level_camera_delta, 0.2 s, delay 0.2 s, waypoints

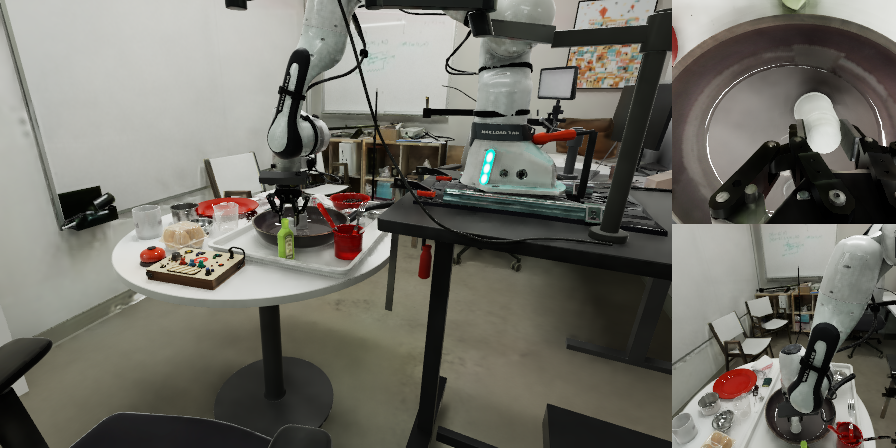R -143 361 1060, 0 100 0, -99 0 11, 37. Camera 430, 0 33 95, 100 0 0

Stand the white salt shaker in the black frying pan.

R501500500500500499513
